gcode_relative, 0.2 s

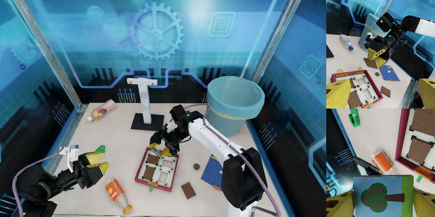R 304 -19 183, -19 72 -67, -17 -69 -70, 61. L 202 160 286, 58 -81 -4, -68 -51 53, 76. Camera -42 -63 807, 69 3 -72, 2 -100 -1

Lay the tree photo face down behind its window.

T1 G91 G1 X-9.9 Y20.5 Z12.9 A4.3 B3.3 C0.0 S20.6
T2 G91 G1 X0.0 Y0.0 Z0.1 A0.0 B-0.3 C0.2 S75.3
